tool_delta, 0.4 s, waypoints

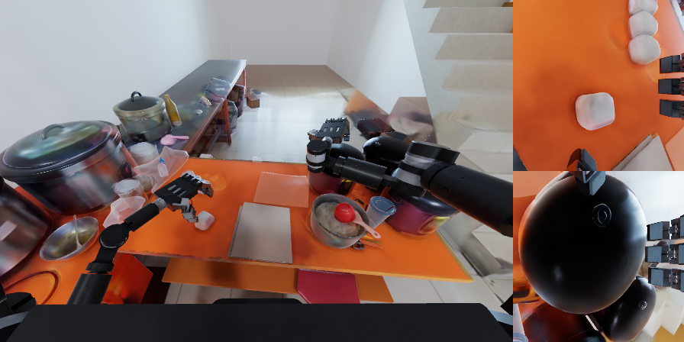R 359 500 757, 27 96 5, -90 27 -35, 88, tips -112 -49 140, -140 -149 138, -114 -170 138, -91 -190 130. L -268 637 467, -5 100 -8, -13 7 99, 114, tips -112 41 144, -161 174 130, -136 197 129, -109 215 122. Base. Camera 773, 0 66 75, 100 0 0

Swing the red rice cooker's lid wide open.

R503488507500500500499t500501500i500500500m500500500r499499500 L500500500t500500500i501499500r500500500 B500500500
